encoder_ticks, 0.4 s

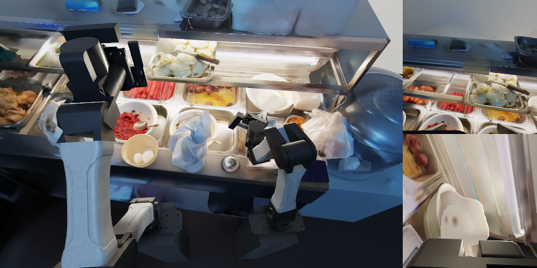R joints 11 109 32 74 27 -69, 440 -247 74, 96 -27 -3, -6 -34 94, 0. L joints -1 56 86 -42 1 -1, 286 225 472, 98 0 -21, 0 -100 2, 74. Camera -164 47 842, 55 -1 -83, -4 -100 -2
2171,3287,2415,2894,2359,1264,0,2040,2688,3025,1573,2057,2037,74

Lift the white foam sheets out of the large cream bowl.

2171,3294,2407,2886,2346,1268,0,2040,2688,3025,1573,2057,2037,74
